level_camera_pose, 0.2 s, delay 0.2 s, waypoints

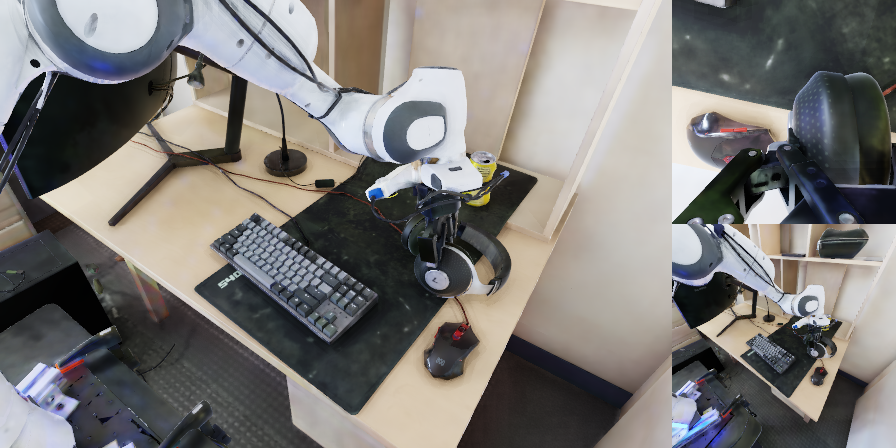R 192 562 543, 11 95 -28, 53 18 83, 51. Camera 638, 0 65 76, 100 0 0
R548641386511595472553518583051

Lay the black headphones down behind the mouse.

R547643384511596473554517583088
